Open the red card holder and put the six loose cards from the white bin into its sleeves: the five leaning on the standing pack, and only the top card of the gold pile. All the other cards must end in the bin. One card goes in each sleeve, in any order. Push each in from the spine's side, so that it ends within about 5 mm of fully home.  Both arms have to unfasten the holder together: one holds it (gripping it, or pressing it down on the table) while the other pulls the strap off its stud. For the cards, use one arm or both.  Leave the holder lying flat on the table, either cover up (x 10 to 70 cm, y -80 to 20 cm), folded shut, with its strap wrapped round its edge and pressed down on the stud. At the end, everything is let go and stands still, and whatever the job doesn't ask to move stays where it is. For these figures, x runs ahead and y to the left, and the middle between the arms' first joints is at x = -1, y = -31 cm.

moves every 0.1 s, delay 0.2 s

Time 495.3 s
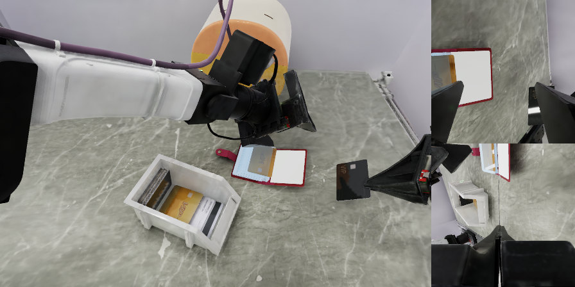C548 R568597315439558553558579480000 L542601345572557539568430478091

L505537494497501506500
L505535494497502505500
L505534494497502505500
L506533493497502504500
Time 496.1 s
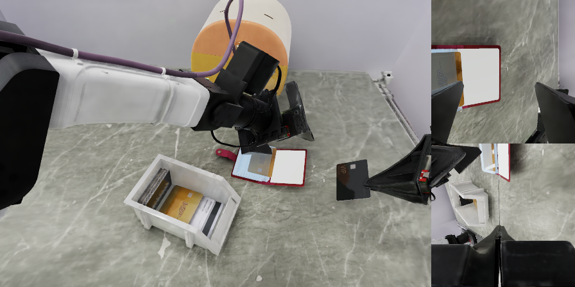C548 R568597315439558553558579480000 L542606345569560539571432480091

L509530494498501503500
L509529495498501503500
L509527495498501502500
L508527496498501502500
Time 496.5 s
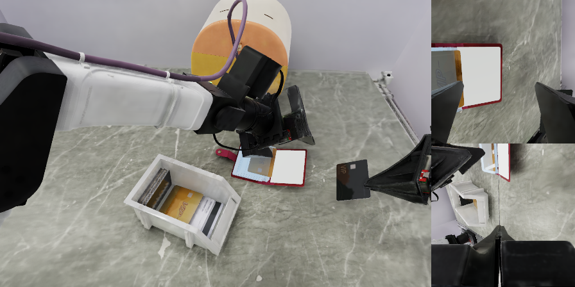C548 R568597315439558553558579480000 L543608344569561539571433480091

L507525496
L507524496
L507524496
L507524496
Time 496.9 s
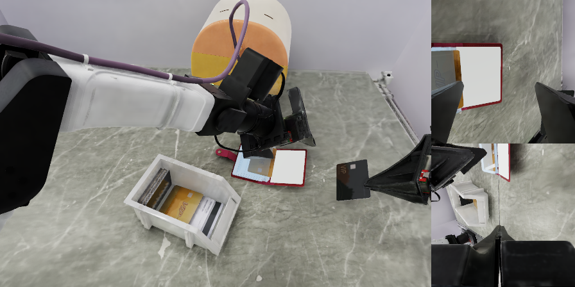C548 R568597315439558553558579480000 L543609344569561539571433479091

L505523496498501502500
L503516496
L500506499
L498503500
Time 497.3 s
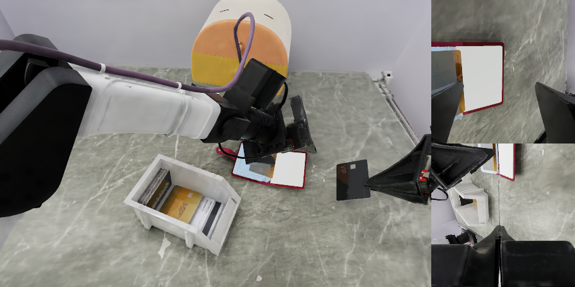C548 R568597315439558553558579480000 L546614342569563537572433479091

L497502501
L497502501
L498502501
L498502500
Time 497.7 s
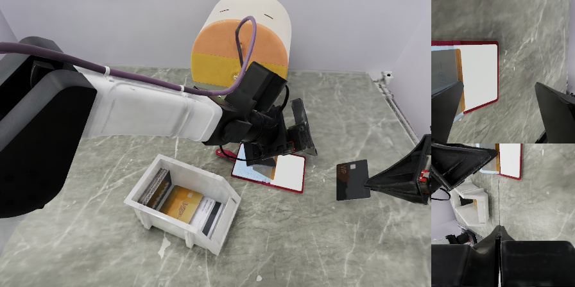C548 R568597315439558553558579480000 L546614342569563537572433479091

L498502500
L499502500
L499502499
L499502499
L499501499
L499501499
L499502499
hold
L498504499
L498506499
L498507499499500502500
L498509499
L499500499500500501500
L499491500501500499500
L500482500502500498500
L500473501503500497500
L491460502500500495500
L482446504497500493500
L469447507497500491500
L461450511498499489500
L459461511499500488500
L471472506500501489500
L483481502502503490500
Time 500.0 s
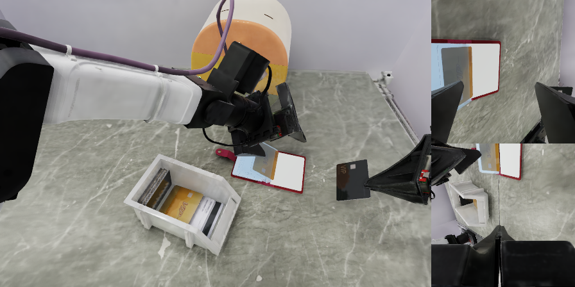C548 R568597315439558553558579480000 L535607346569562537570431485091

L492483499503504491500
L495481499504504491500
L496478503505503491500
L496477504506502492500
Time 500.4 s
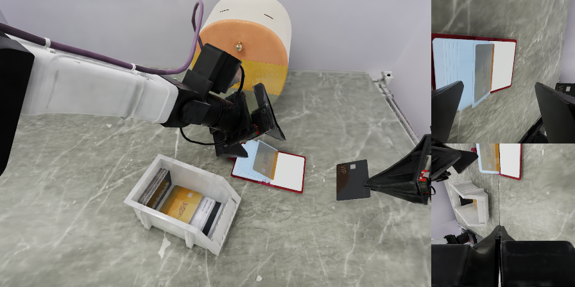C548 R568597315439558553558579480000 L529611346570562534569429488091

L498478504506502492500
L500481502506502493500
L501479502505502493500
L502481501505502494500
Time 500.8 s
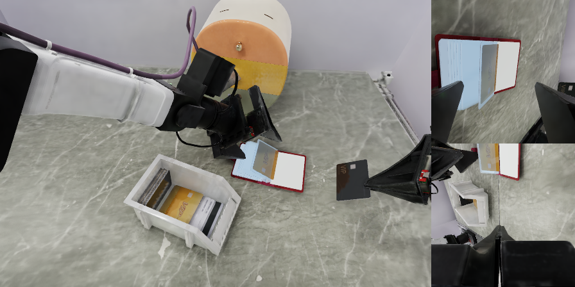C548 R568597315439558553558579480000 L528612347572561534568427488091

L502484501505502494500
L501485501504502495500
L501485500504502495500
L501485500504502495500
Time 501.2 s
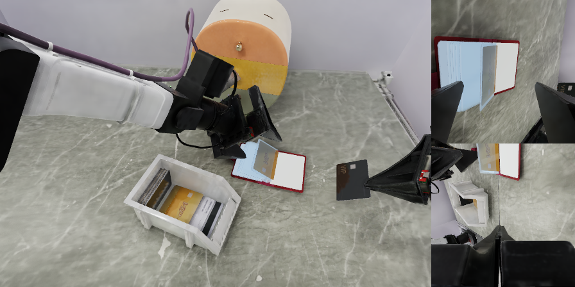C548 R568597315439558553558579480000 L528612347572559535567427487091

L501485500504502495500
L501485500503502495500
L501484500503502496500
L501485500503502496500
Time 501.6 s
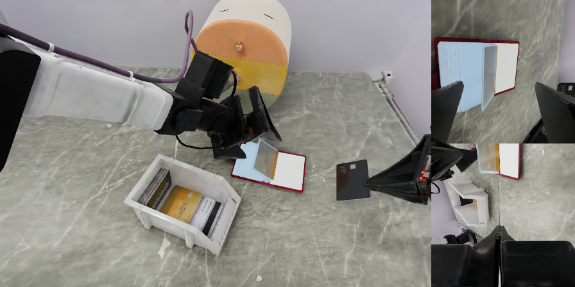C548 R568597315439558553558579480000 L528612347573559535566426486091

L500485501503502497500
L500486501503501497500
L500488502503500498500
L500492502
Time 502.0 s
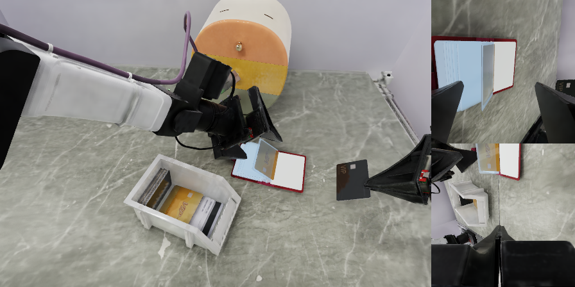C548 R568597315439558553558579480000 L529610347575557534564425485091

L500498501
L500503500
L499505500
L499504500
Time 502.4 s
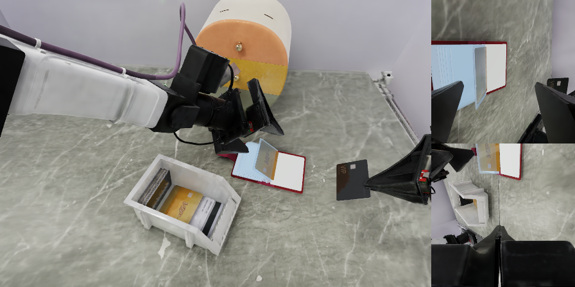C548 R568597315439558553558579480000 L529607347576554536562424483091

L499504500
L499504500
L500504499
L500504500
L500504500
L499504500
L500506499498500501500
L499509499
L499511499
L499513499497500502500
L506513496497500502500
L512514493
L520512489498500502500
L526510488
L535504487
L539497489
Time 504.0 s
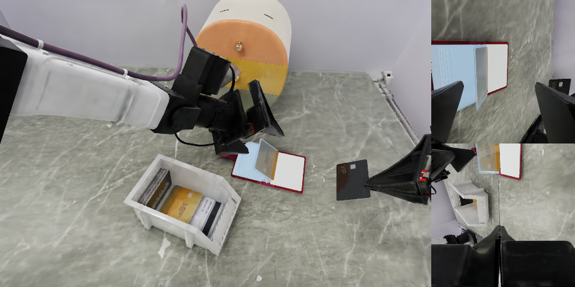C548 R568597315439558553558579480000 L531608346575555536564425482091

L539498492
L539502492
L535514491497498502500
L532523490497498504500
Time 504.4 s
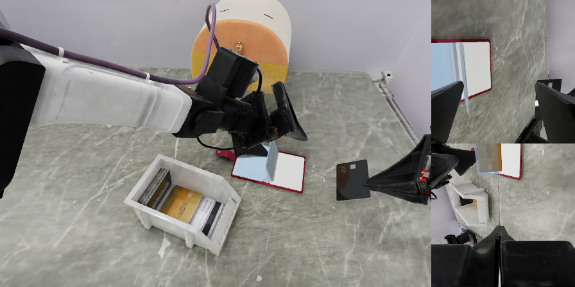C548 R568597315439558553558579480000 L542604343576553536562424480091

L523527492497498504500
L516524495497498504500
L511520498497498503500
L510516499498498502500
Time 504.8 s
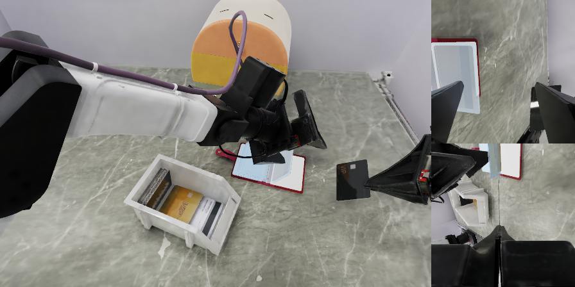C548 R568597315439558553558579480000 L549609340575556535564426480091

L509498500500499499500
L508481499502499496500
L494476502500499496500
L480472505498499497500
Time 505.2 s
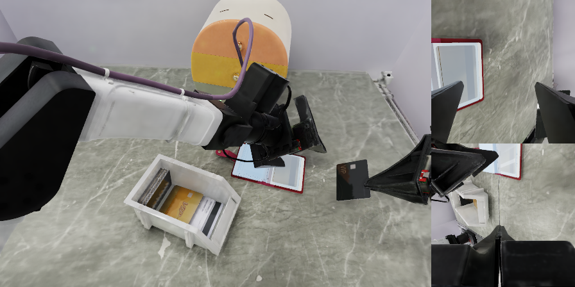C548 R568597315439558553558579480000 L549611340574557537566427481091

L467468507497500497500
L472471505497500497500
L471479507498500497500
L475490504
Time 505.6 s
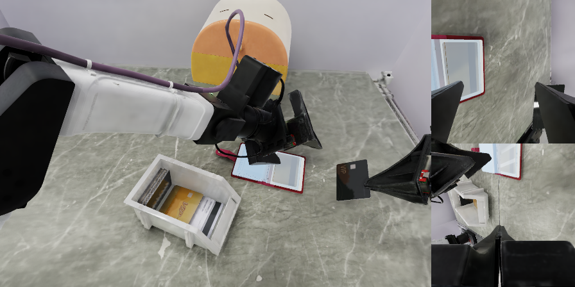C548 R568597315439558553558579480000 L543605343574556537565426483091

L476500499498503500500
L479498502499503499500
L483491503501503498500
L487487502502503497500
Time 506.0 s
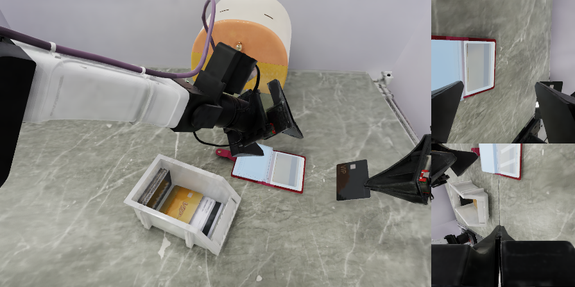C548 R568597315439558553558579480000 L535606345573558536566426486091

L491486500502503497500
L495488500502503497500
L497492501502503497500
L499493500502502497500
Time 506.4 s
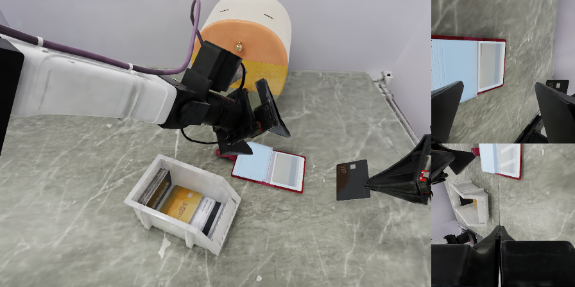C548 R568597315439558553558579480000 L531606346573559536566426486091

L500495500502502497500
L501497501502502497500
L501495501502502496500
L501495501502502496500
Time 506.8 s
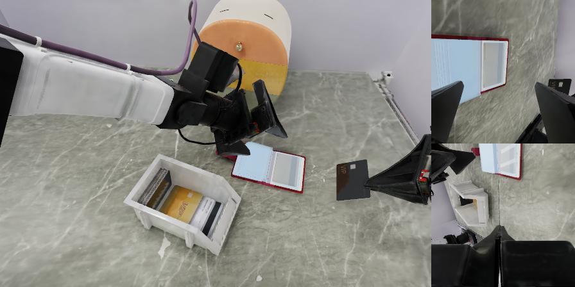C548 R568597315439558553558579480000 L530607346573559535566426485091

L501496501501501497500
L502495501501501497500
L502494501501501497500
L502494501501501497500
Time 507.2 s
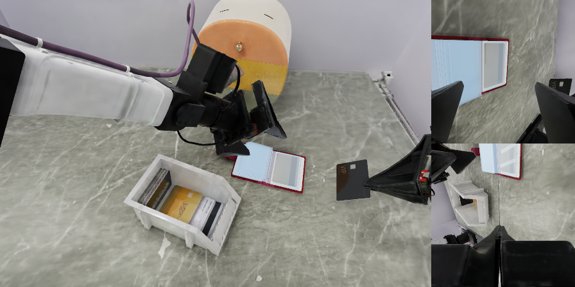C548 R568597315439558553558579480000 L530608346574558535566426485091

L502495501
L501496500
L500498500
hold
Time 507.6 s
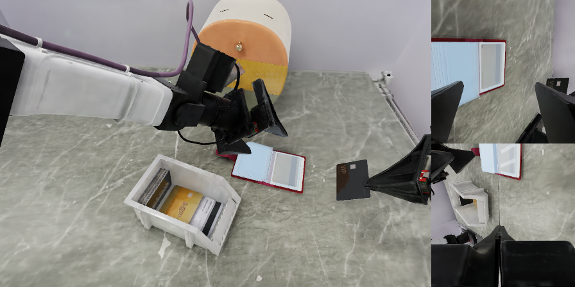C548 R568597315439558553558579480000 L530606346575556535564425483091

hold
hold
hold
R491505511501499501500
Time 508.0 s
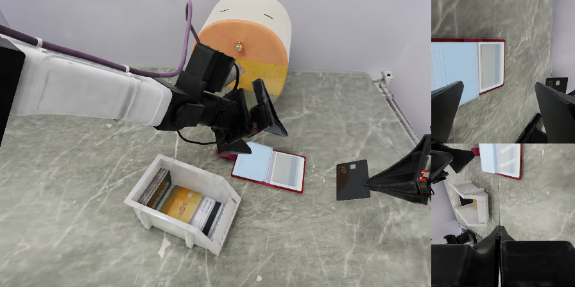C548 R568597315439558553558579480000 L530606346575556535563425483091

R482509523
R477513530
R477516536500501502500
R481517540501504502500
R483517541501505501500
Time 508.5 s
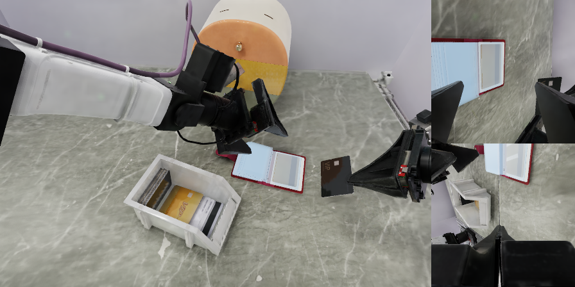C548 R560600320435557550558580484000 L530606346575556535563425483091

R484517538502505501500
R487515535502505500500
R490514530503505500500
R496509523502505500500
